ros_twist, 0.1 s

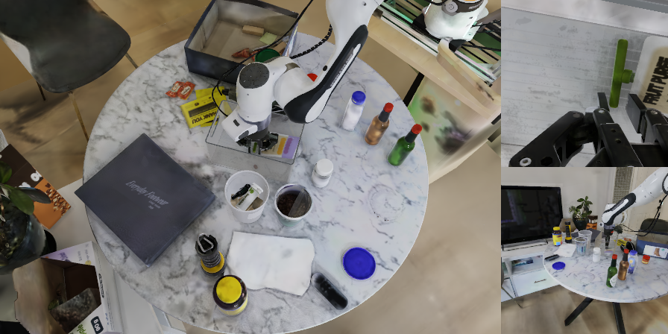R 743 -112 21, -1 0 -100, -63 77 1, 26. Camera 1135 309 1049, -30 -34 -89, -74 67 0

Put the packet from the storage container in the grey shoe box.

twist: {linear: {x: -0.009, y: -0.001, z: -0.010}, angular: {x: 0.00, y: 0.00, z: 0.00}}
gripper: {position: 0.000}
